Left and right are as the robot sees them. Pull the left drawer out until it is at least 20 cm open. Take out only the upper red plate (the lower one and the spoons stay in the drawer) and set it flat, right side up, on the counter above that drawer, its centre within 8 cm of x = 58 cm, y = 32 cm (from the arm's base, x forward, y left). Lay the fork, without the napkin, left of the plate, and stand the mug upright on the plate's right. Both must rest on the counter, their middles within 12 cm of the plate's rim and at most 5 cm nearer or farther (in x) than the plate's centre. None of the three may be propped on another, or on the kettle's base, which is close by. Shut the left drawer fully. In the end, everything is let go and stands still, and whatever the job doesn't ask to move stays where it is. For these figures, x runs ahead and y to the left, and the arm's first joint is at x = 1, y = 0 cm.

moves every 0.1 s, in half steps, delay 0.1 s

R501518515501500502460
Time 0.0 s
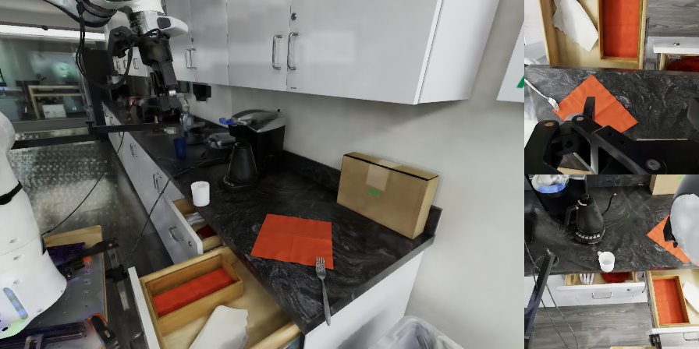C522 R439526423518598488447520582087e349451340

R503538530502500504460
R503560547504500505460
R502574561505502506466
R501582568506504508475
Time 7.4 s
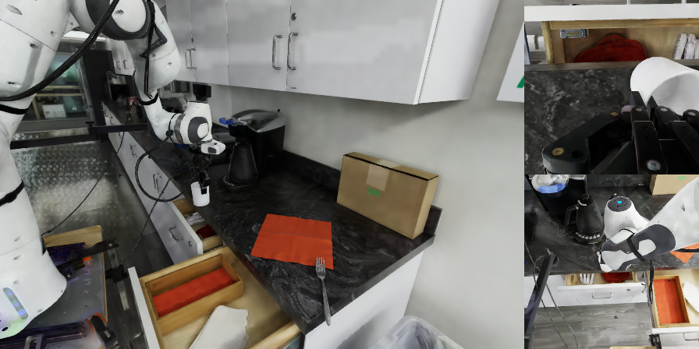C522 R442613482498600503446496584005e418470396

R498500496500500500494
R498500496500500500494
R498500496
R498500496
R498500496
R498500496
R498500496
R498500496
R498500496
R498500496
R498500496
R498500496
R498500496
R498500496
R499474494
R503448492
R522438472
R542432453
R555434438
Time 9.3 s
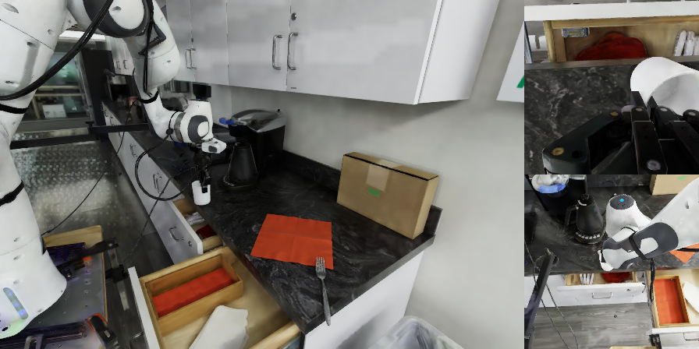C522 R445609480498600505448495585005e418468393

R560446427
R561458424
R558468426496494502494
R539474446499494503494
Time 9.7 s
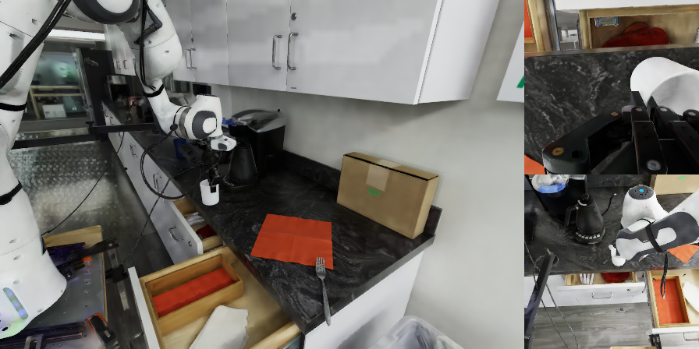C522 R457606470498600504449496586005e419465387

R539474448499494503494
R544474448
R552472442
R542472453
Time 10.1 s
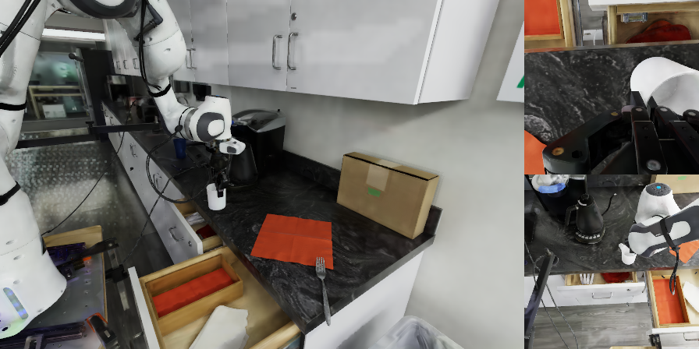C522 R464606461497600504449495586005e420464383

R545472450
R548474448
R556474440
R546474452
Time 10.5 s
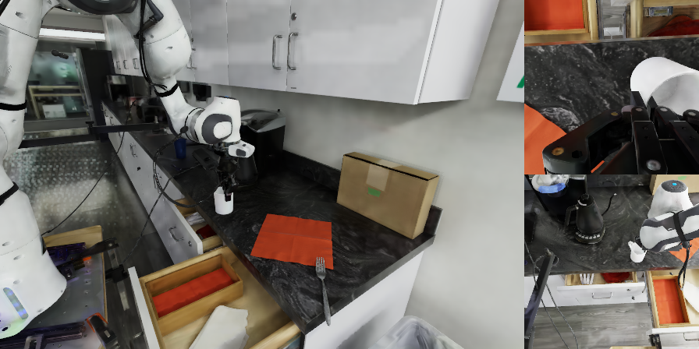C522 R472606453497600504448495586005e422463379

R547480451
R546482452
R545486454
R536486463
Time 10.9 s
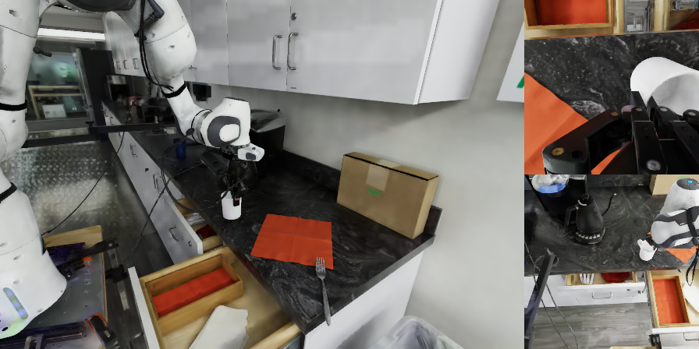C522 R480606445497600504448495586005e424463377

R523498478
R512508492
R505516502
R505518506
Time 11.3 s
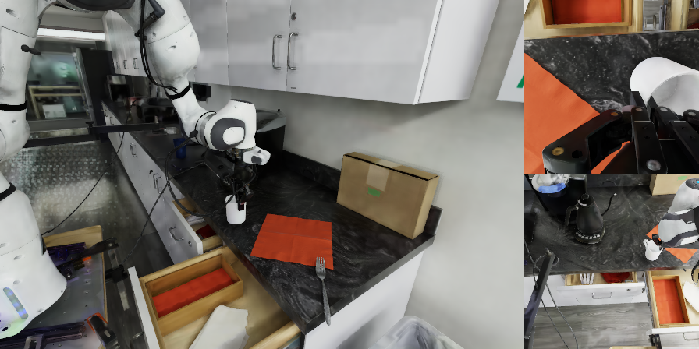C522 R482608441497600503449496586005e425464375

R511516508502494499494
R511510508501494497494
R513508509501494497494
R512506512500494496494
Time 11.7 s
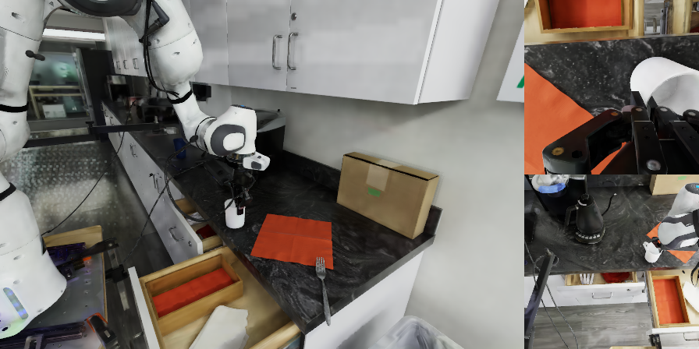C522 R482611440496600503449495586005e427465376

R512508512500492496494
R513508514500492496494
R513502514500492496494
R514500511500492496494
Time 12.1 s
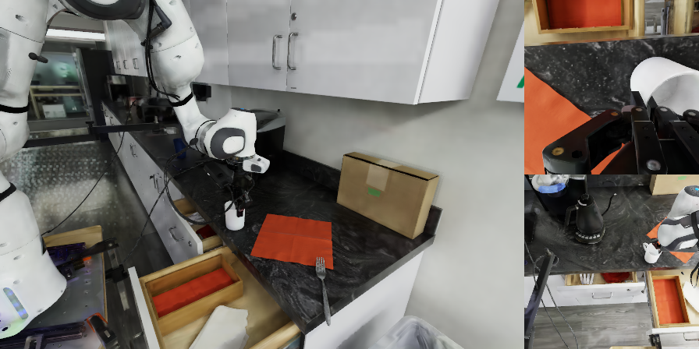C522 R482613441496600504449495586005e428466376

R514500511498492496494
R513500509498492496494
R513500509498492496534
R513500509498494496534
